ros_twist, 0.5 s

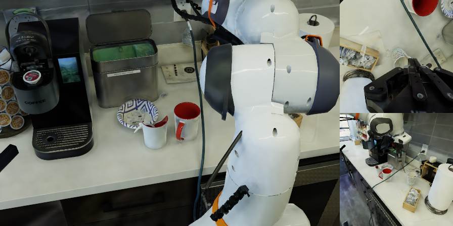R 620 -142 280, 27 7 -96, 57 79 22, 5. Camera -376 210 974, 74 -11 -66, -15 -99 0

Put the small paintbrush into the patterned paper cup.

twist: {linear: {x: 0.032, y: -0.030, z: 0.001}, angular: {x: -0.03, y: 0.04, z: -0.01}}
gripper: {position: 0.000}
